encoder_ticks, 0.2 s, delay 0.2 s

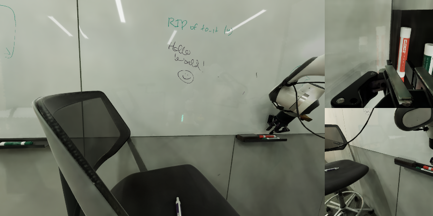R joints -28 26 -4 -109 45 162 -151, 623 -400 160, 53 -11 -84, -83 16 -54, 26. Camera 109 568 403, 92 -36 -15, -36 -93 5
1724,2347,2002,808,2557,3893,334,26

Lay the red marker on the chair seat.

1710,2379,2021,829,2561,3904,328,26
